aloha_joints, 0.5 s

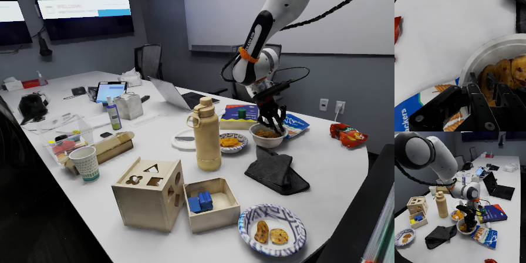R joints -17 50 -6 -97 -9 119 19, 472 -244 59, -51 -3 -86, 49 81 -32, 21. Camera 65 546 484, 69 -59 -43, -68 -73 -10
[-0.293, 0.866, -0.102, -1.687, -0.165, 2.076, 0.328, 0.23]

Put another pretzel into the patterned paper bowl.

[-0.289, 0.874, -0.105, -1.687, -0.167, 2.108, 0.347, 0.24]
